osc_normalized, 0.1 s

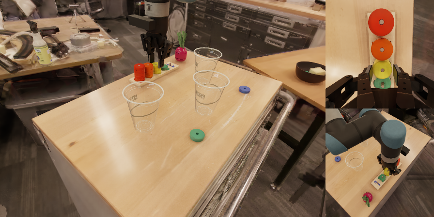R 779 -45 55, 0 0 -100, 100 -2 0, 38. Camera 332 437 349, 51 -60 -61, -75 -66 4

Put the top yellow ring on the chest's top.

[0.000, 0.000, 0.000, -0.005, -0.004, 0.000, 1.00]
